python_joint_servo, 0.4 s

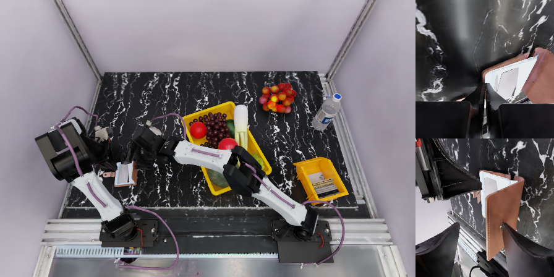R joints 66 146 127 -22 -4 72, 236 317 81, 25 71 -66, 2 -69 -73, 54. L joints 32 114 70 -59 24 30, 250 405 14, 4 -45 -89, 8 -89 45, 0. Camera -172 14 963, 50 1 -86, 0 -100 -1
right.servo_j([1.144, 2.552, 2.215, -0.390, -0.070, 1.258])
right.gripper.move(0.054)
left.servo_j([0.559, 1.996, 1.227, -1.029, 0.415, 0.519])
left.gripper.move(0.000)

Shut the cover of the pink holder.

right.servo_j([1.154, 2.564, 2.238, -0.406, -0.072, 1.282])
right.gripper.move(0.055)
left.servo_j([0.553, 1.988, 1.209, -1.008, 0.404, 0.525])
